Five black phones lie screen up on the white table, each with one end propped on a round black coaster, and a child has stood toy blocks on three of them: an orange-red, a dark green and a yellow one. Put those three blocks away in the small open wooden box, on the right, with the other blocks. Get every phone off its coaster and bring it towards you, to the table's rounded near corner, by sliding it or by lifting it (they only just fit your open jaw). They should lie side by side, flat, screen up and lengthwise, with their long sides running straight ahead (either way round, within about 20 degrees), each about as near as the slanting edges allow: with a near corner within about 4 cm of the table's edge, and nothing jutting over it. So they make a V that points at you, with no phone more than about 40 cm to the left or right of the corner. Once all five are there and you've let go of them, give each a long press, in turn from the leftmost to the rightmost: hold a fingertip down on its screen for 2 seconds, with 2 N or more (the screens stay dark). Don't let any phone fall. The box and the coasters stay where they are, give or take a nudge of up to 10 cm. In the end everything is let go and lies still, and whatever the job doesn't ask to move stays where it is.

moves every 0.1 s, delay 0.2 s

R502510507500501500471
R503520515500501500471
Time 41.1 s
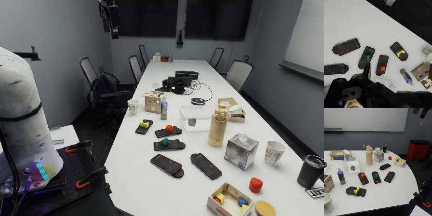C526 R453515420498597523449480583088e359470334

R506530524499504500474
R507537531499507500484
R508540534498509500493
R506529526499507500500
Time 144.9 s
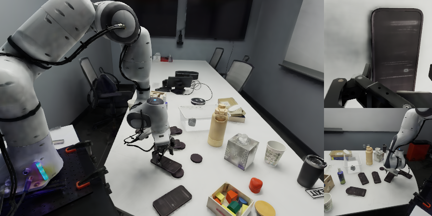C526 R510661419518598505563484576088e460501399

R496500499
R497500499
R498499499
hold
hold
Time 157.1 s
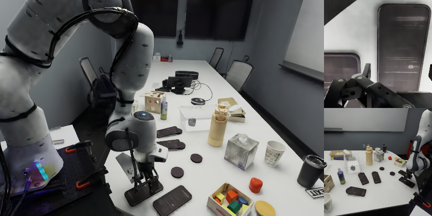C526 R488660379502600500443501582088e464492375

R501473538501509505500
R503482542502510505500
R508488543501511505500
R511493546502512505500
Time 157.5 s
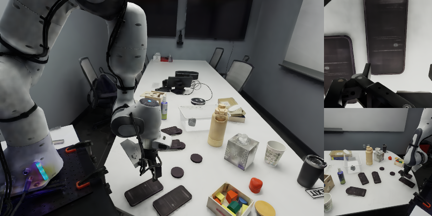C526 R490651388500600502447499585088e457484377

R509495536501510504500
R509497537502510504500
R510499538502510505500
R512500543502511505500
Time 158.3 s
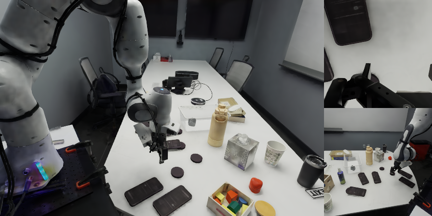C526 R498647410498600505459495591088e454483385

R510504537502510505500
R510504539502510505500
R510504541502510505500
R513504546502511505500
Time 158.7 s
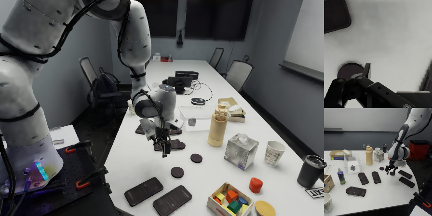C526 R503647421496600507466492594088e454486390

R509504538502510505500
R510505540502510505500
R511506540502510505500
R513506545502511506500
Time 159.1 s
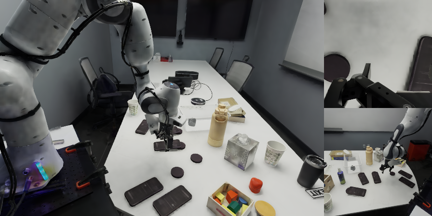C526 R507647433495599510473490596088e455489394

R510506537502510505500
R511509539502509505500
R511511538502509505500
R511512538501509505500
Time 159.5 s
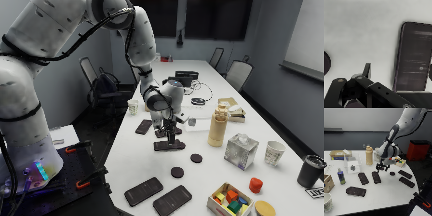C526 R511648444494599512480487597088e456493398

R508511530501508505500
R505515524500506504500
R503518517500505504500
R502519514500504503500
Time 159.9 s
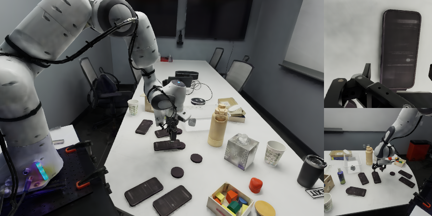C526 R515649453494599514485485598088e457498401

R501517511500504503500
R500515508500504503500
R500513506500503503500
R499512505500503503500
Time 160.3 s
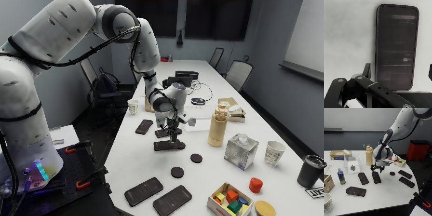C526 R516654456493599514486485598088e458503403

R499512504500503503500
R498512504500503503500
R498512504500503503500
R498509504500503502500
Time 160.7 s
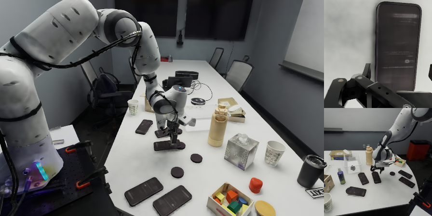C526 R516657457493599514487485598088e459505404

R498506504500503502500
R499504504500503502500
R499502504500503502500
R498502504500503502500
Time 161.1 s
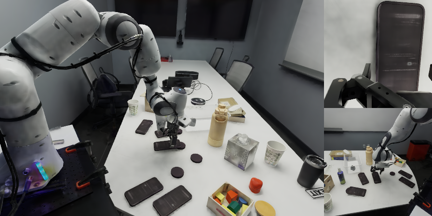C526 R516659457493599514487485598088e460507404

R498502504500503502500
R497502503500503502500
R498501502
hold
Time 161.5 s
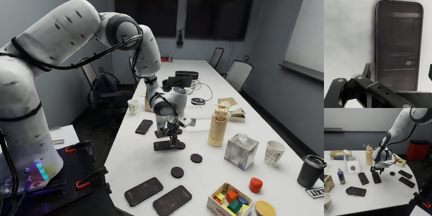C526 R516660457492599514488485598088e460508405

hold
hold
hold
hold
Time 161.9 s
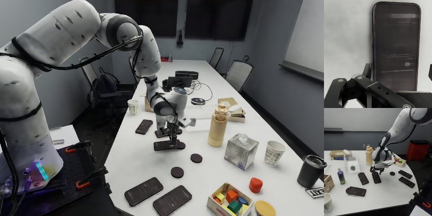C526 R516660458491599514490485598088e460508405

hold
R499504499
R499508499
R499511499
R500513500
R501511501
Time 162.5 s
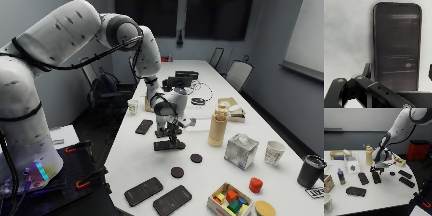C526 R516660458491599514490485598088e460509405

R502508502
R503505503
R503503504500499498500
R503502504499499498500
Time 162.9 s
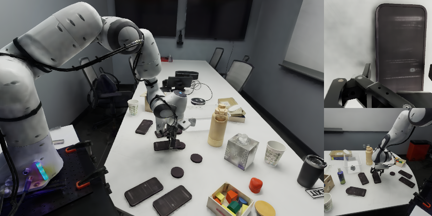C526 R515664457490599514490485598088e461511406

R502503503496500498500
R502504502494500498500
R501505501492500498500
R501505500491499498500
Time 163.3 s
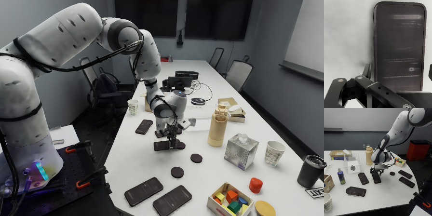C526 R515664458491599513490486599088e460512407

R502505499490499498500
R503506497490499498500
R504505497493499498500
R504504497495499499500
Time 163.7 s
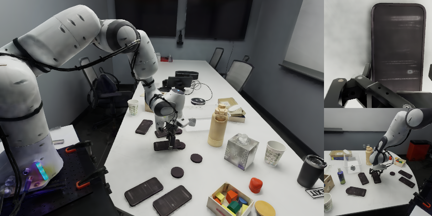C526 R515665458492600504491495599088e456513412

R503504496497499499500
R504503495
R503502495
R502502497
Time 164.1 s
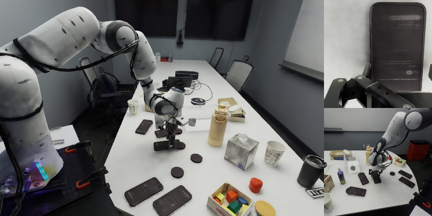C526 R515665459493600500491500600088e454514415

hold
hold
hold
hold
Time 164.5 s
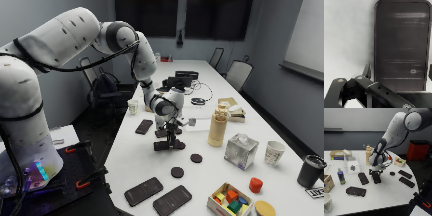C526 R516666458494600498490501599088e454515415

hold
R499500500501500501460
R499500500501500501460
R499500501501500501460
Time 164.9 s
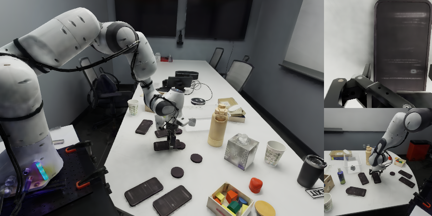C526 R516666458494600498490501599088e454515415

R499499501501500500460
R499499501500499500460
R499499501500499500460
hold
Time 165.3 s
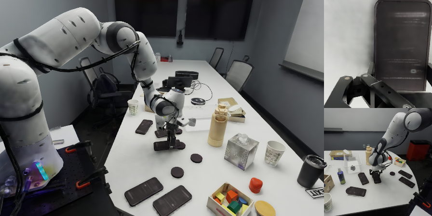C526 R516666457493600499490501600077e455515415

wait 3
R499492501
R499484501
R496474497
R493465492
R483463479500497501490
R472465467499494502490
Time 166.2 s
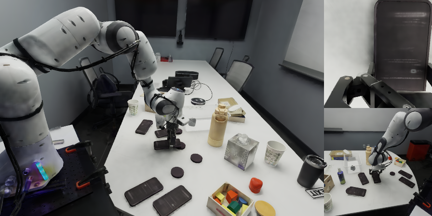C526 R516664458494600499490500599077e455513414

R472471466499494502490
R468478461500493501490
R466483459500492501490
R463486456501490500490
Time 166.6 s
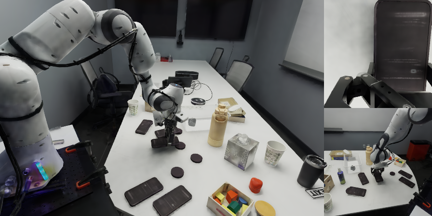C526 R511658453491600498486501599077e453505412

R470487464501492500490
R470487464501492500490
R470487463501492500490
R467487459501491500490
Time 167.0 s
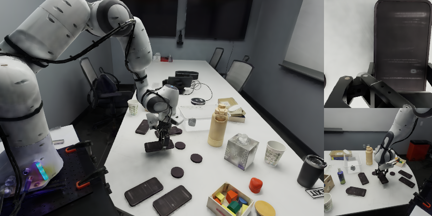C526 R503657443489599497478501598077e452499408

R473487465501493499490
R472487464501492499490
R470487463501491499490
R467487459501491499490
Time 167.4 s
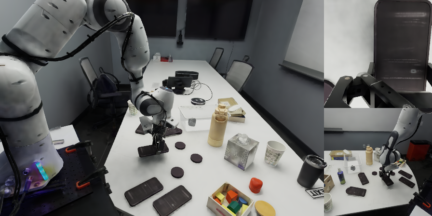C526 R495657434488599495471501596077e452495405

R473488465501493499490
R472487464500493499490
R472487463500492499490
R469487460501491499490
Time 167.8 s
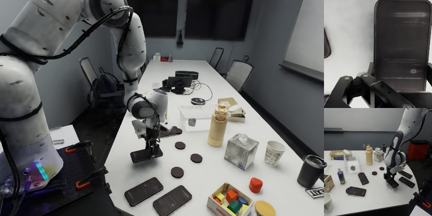C526 R486657425486599494463501593077e451491402

R474487466501492499490
R473488464501492499490
R473488462501492499490
R469489459501491499490
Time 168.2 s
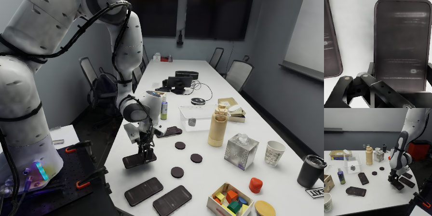C526 R478657416485599492456501590077e451488399

R475489466501493499490
R474492465501493499490
R474494465501493498490
R474496466500493498490
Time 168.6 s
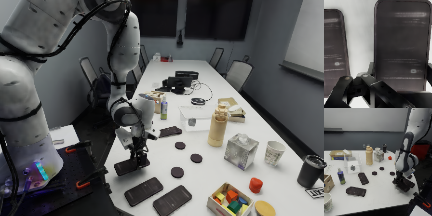C526 R470657406484598491449500586077e451487397

R478503469500495498490
R484508475500497498490
R491511479
R497514484
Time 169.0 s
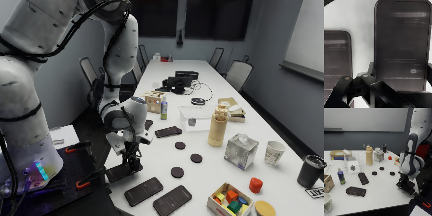C526 R463658399484598490444500583077e452487396

R500514487
R502513491
R504512493
R506509494
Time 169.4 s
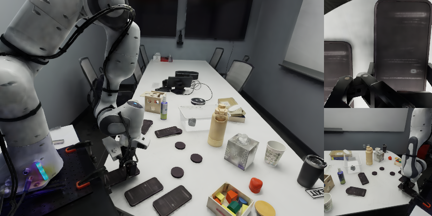C526 R460662396484598489444500583077e455491396

R506508495
R506508495
R506508495
R505508495
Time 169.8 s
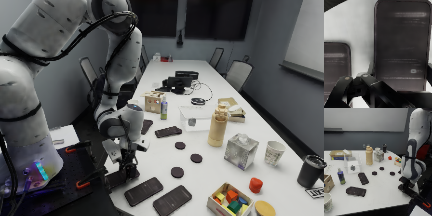C526 R460665396484598489443500582077e456494397

R505506495
R505504495
R505502495
R505500494
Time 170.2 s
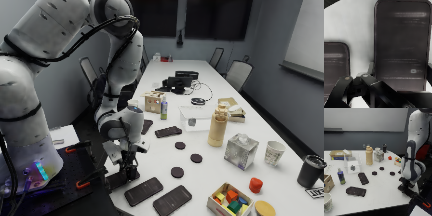C526 R460667396484598489443500582077e458496398

R505500494
R503499494
R501499495
R500499496
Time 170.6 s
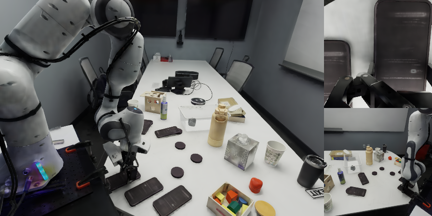C526 R461667396485598490443500582077e458497398

R499498497
R498498498
R499498498
R499498499
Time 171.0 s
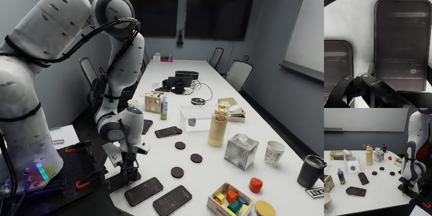C526 R461668395486599490443500582077e459497397

hold
hold
hold
hold
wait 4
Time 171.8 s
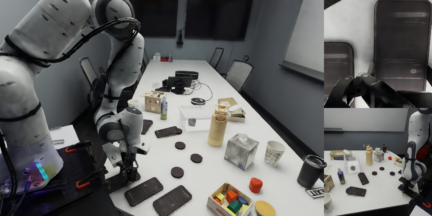C526 R461668394486599490443500582077e459497397

hold
hold
hold
hold
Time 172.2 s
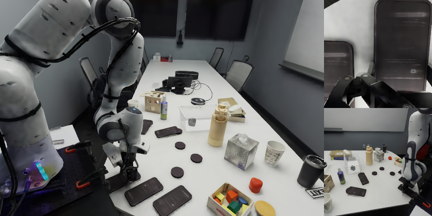C526 R461667394486599490443501582077e458497397

hold
hold
R500500500500500500514
R500499500500500500511
R500498500500500500511
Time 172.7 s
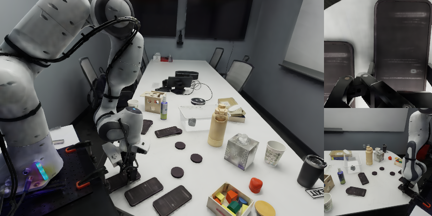C526 R461667394486599490443501582077e458496397

R500498500500500500506
R500491500
R499485499
R500473500
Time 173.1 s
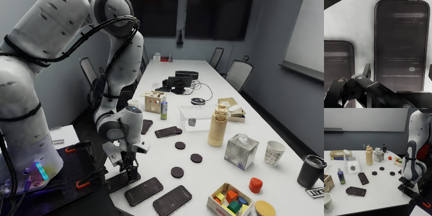C526 R461666395487599490443501582088e458495397

R499464501
R503460509500501501500
R506460516501502501500
R512468527502503500500
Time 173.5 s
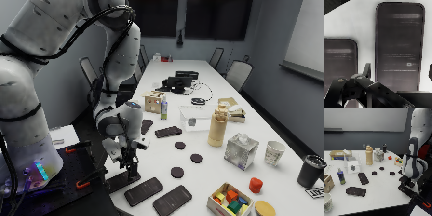C526 R462660395488599490443501582088e454490395

R515476535503505500500
R515484539503506500500
R518493543503506500500
R521499545503506500500
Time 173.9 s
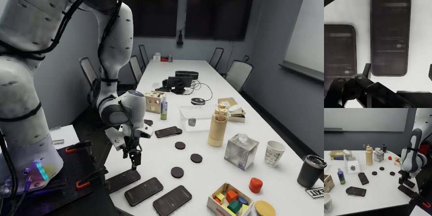C526 R466651400489599492444500583088e448481392

R523503548503506500500
R518505538502505501500
R519507539502505501500
R520510541503506501500
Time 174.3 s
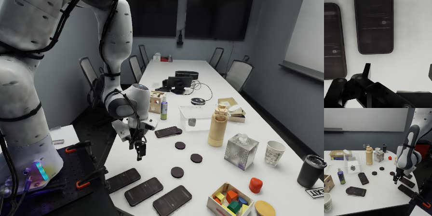C526 R472647413491600497447498585088e445479393

R523511546503506500500
R518513538502505501500
R518514539502505501500
R519515542502506501500
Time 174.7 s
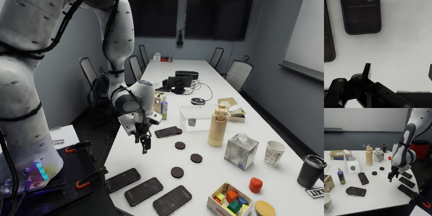C526 R477645424493600501450496586088e445479395

R523515547503507500500
R519515539502506501500
R519515540502505501500
R520515542503505501500
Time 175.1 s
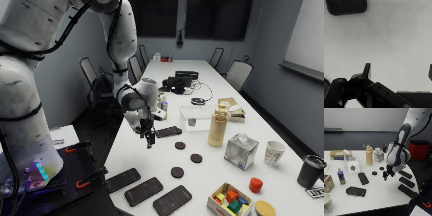C526 R483645434495600504453494588088e445482398

R523515546503506501500
R519515539502505501500
R519515540502506501500
R521516542503506501500
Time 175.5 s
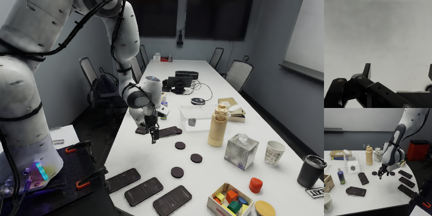C526 R488645445497600507455492589088e446485401

R524516546503506500500
R520516538502505501500
R520517539502505501500
R521517541502506500500
